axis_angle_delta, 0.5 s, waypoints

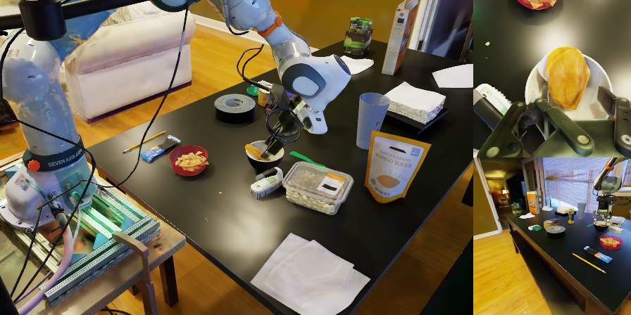R 501 -242 65, -24 48 -84, 89 47 2, 69. Camera -312 -816 716, 63 53 -57, 65 -76 0

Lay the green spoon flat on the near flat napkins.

position: 6.3 -5.4 9.6; rotation: -0.69 -0.17 -0.70 32.5; gripper: 3.3
